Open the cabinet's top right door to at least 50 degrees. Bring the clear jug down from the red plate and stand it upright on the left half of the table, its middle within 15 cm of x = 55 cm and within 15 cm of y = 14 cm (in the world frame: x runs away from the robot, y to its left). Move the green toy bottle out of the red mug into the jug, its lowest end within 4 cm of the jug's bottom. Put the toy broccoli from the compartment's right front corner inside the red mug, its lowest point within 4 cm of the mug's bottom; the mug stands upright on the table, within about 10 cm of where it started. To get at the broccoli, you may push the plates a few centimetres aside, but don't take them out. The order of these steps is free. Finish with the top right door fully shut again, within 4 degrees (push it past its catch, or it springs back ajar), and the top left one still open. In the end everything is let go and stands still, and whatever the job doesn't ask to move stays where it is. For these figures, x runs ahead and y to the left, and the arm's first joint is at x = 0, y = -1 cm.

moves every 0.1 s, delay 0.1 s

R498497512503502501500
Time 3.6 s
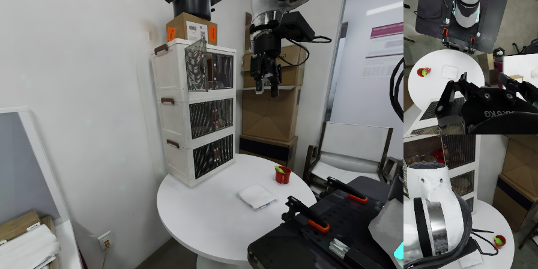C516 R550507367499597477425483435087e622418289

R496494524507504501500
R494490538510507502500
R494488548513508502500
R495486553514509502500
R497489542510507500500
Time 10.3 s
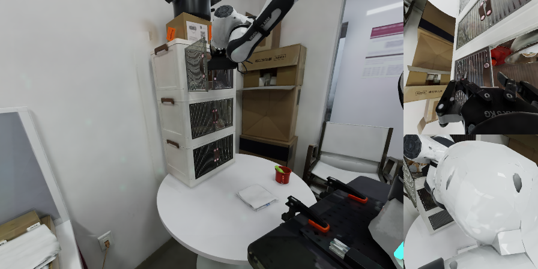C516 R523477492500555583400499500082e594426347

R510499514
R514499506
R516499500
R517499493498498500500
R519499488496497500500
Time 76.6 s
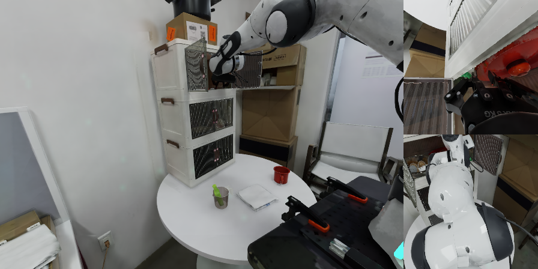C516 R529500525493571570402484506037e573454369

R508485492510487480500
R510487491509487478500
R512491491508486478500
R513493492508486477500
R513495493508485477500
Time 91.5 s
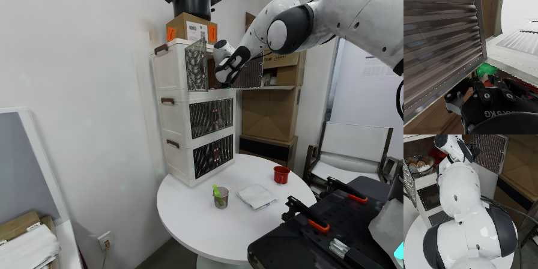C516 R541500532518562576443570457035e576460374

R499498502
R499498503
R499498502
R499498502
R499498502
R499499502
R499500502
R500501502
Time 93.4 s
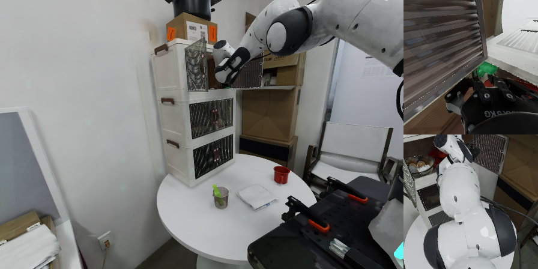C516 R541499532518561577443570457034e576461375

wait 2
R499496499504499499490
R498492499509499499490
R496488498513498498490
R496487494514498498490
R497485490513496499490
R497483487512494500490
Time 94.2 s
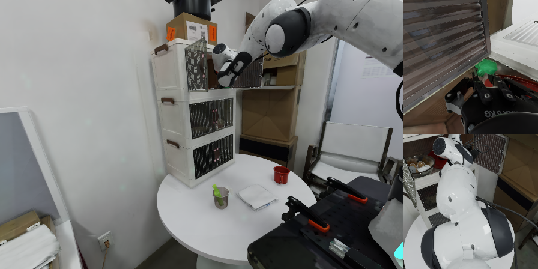C516 R538495534518548586446577468034e574459373

R496482484511492504490
R495482480510491506490
R496484473503493512490
R498487465496496517490
R499488458490498521490
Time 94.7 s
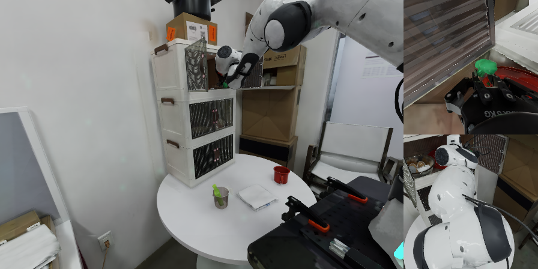C516 R536489532507538592442577473034e574453368

R497488453486499525490
R501491446483500525490
R507494441482500523490
R509498449485500515490
R512501447485501513490
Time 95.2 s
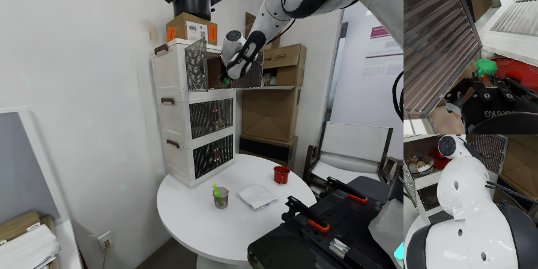C516 R538484520497551586423554465034e582440361

R514503444484501512490
R514504445484501512490
R517505443484501512490
R520507441484502512490
R521509442484502512490
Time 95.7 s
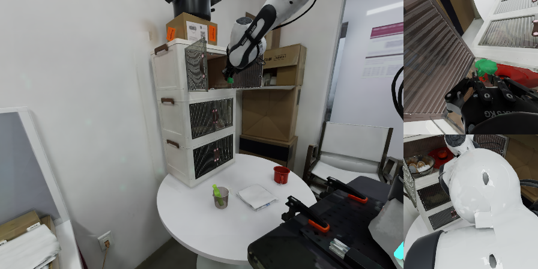C516 R544484506492564576415535462034e590430352

R522517444485503511490
R523523447486503510490
R524529450487503509490
R517524460490502507490
R517527465492502505490
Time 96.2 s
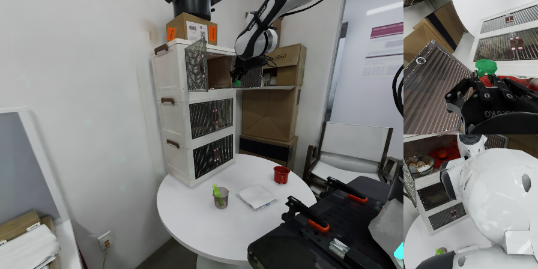C516 R553492493489575566409519463034e596424344

R516531469493502504490
R518537470493502505490
R514529475494502504490
R515530477496502504490
R516531479496502504490
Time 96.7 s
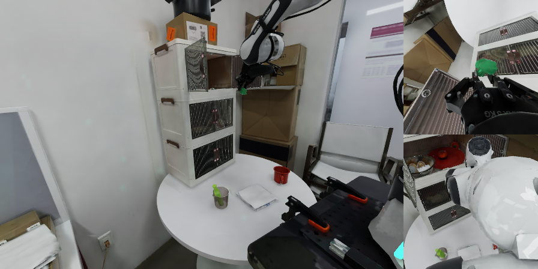C516 R560504488490580559407514466034e598423343

R517536478496503504490
R514529481497502503490
R514531483497502503490
R515534484497503504490
R517539485496503504490
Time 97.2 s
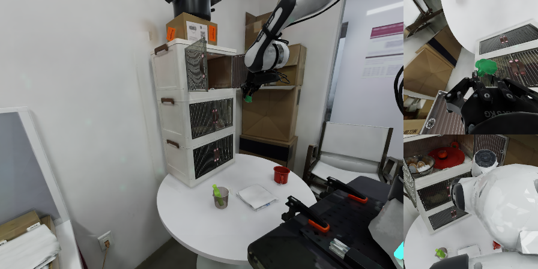C516 R567516483491583555405510470034e599423344

R514532488497502503490
R514534488497502503490
R514535487497502503490
R516540486496503503490
R513532488497502503490
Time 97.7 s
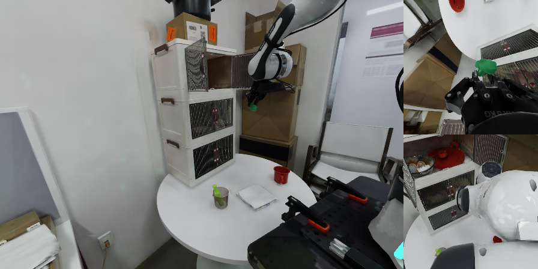C516 R574530480492586550404506474033e600425347

R514533488497502503490
R514535488497502503490
R517539486497502502490
R513532488498502502490
R514533488498502502490
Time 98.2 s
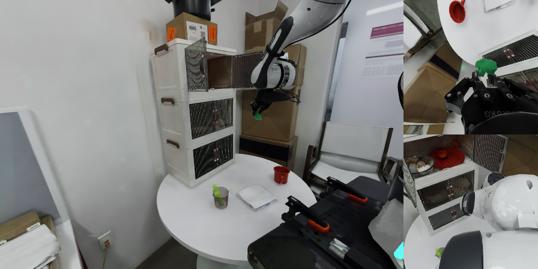C516 R581543477493589546403504478033e600428352

R514535487497502502490
R517539486496502502490
R514531488497501501490
R515533489497501501490
R515534489497501501490
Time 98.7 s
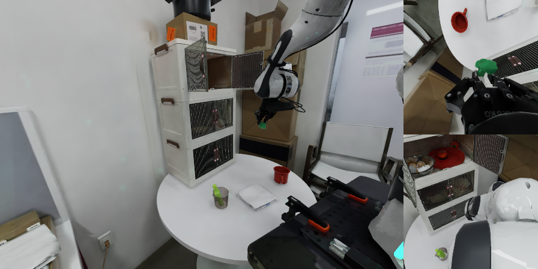C516 R587556474494591541402502481033e602431358

R516539488497501502490
R513531490
R514533491498501501490
R515535490497501501490
R516538490496501501490
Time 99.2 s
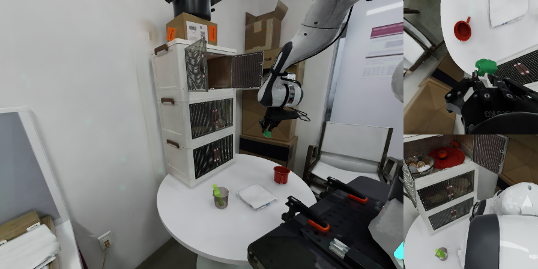C516 R594569470495593536402501482033e604436364

R512530493497501501490
R513532495497501501490
R513534495497501501490
R516539494497500501490
R513532495
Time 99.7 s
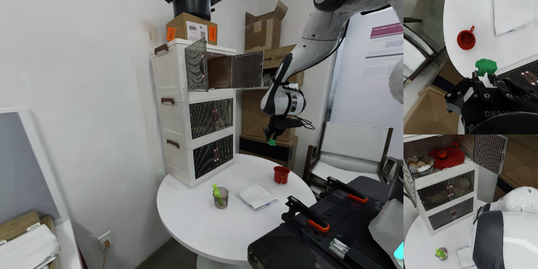C516 R600582467496596529401501484033e606442369

R514534495498500501490
R514535495497501501490
R515539493496501501490
R511531495
R513533495497500500490
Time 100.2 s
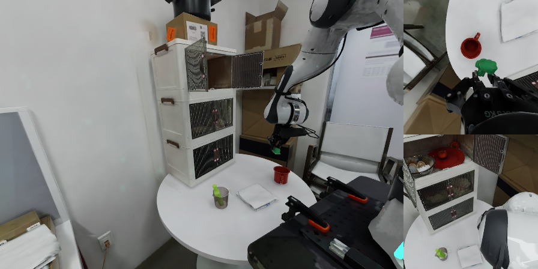C516 R607596465497597524401501485033e609450375

R513532495497500500490
R513530495497500500490
R513528494497499500490
R511522495
R510517496498499500490
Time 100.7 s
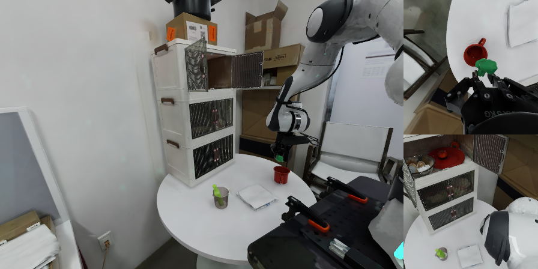C516 R611607463498598520401500486033e611457380

R508513496
R506511496498499500490
R506509496
R505509495
R506509495
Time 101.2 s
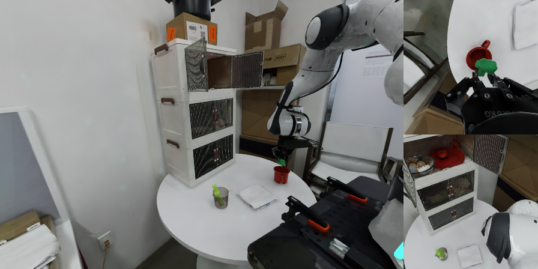C516 R613612463498598519401500487033e612461382

R506509495498499500490
R505507495
R504504496
R502502496
R501500496
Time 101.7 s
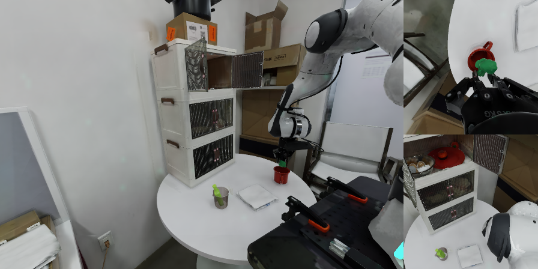C516 R614614463498598518401500487033e613463383

R501500496
R501499496
R501499497
R501499497
R500499497
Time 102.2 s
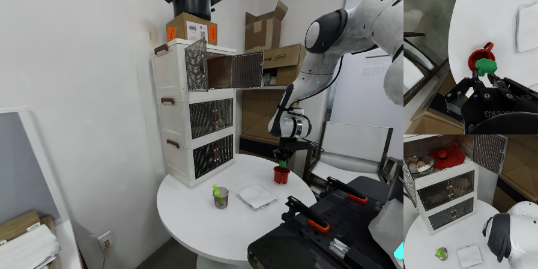C516 R615614462498598517401500485033e613463383

R499499498
R499498498
R499498498
R499498498
R498498498
